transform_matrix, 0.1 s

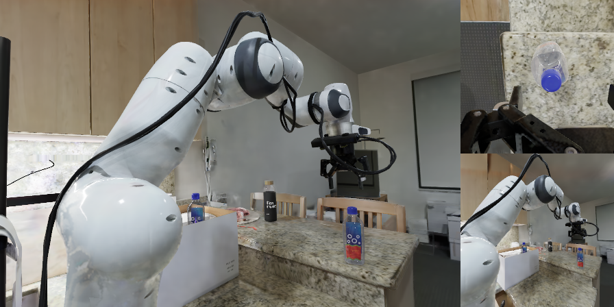R 712 -63 356, 1 -4 -100, 0 100 -4, 88. Camera -119 -338 465, 72 69 3, 69 -72 -4
matrix: -1.000 -0.003 0.012 0.712 -0.003 0.999 -0.040 -0.063 -0.012 -0.040 -0.999 0.356; gripper: 0.088

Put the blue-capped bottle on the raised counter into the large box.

matrix: -1.000 -0.022 0.001 0.723 -0.022 1.000 -0.002 -0.061 -0.001 -0.003 -1.000 0.344
